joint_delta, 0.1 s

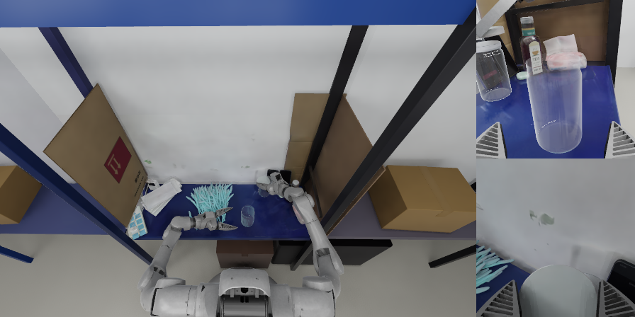R joints -28 -31 -17 -100 27 -57 17, 697 -131 189, 68 43 -60, 53 -85 -1, 86. L joints 43 35 21 -71 -18 -17 -63, 485 60 94, 26 -91 -33, -96 -26 -7, 114. Camera -74 7 1358, 63 2 -77, 2 -100 -1

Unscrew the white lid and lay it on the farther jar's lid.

R508513496527488514487490 L485514507493512493498493
